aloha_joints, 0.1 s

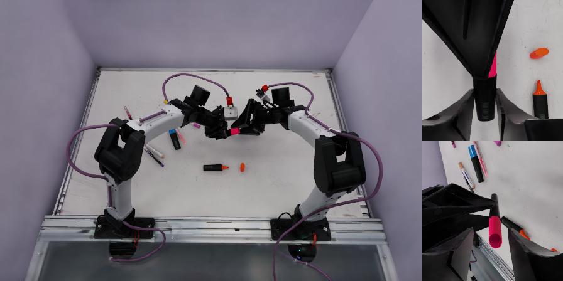R joints 12 98 63 -17 -45 37, 341 -91 137, 26 78 -56, -1 -58 -81, 46. L joints -34 112 82 -21 42 40, 335 -45 112, -1 -81 -59, -100 0 0, 26. Camera -157 2 954, 48 1 -88, 1 -100 0
[-0.601, 1.958, 1.426, -0.365, 0.734, 0.701, 0.30, 0.212, 1.708, 1.100, -0.303, -0.792, 0.642, 0.52]

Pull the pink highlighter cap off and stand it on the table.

[-0.601, 1.958, 1.426, -0.365, 0.734, 0.701, 0.00, 0.212, 1.708, 1.100, -0.303, -0.792, 0.642, 0.50]
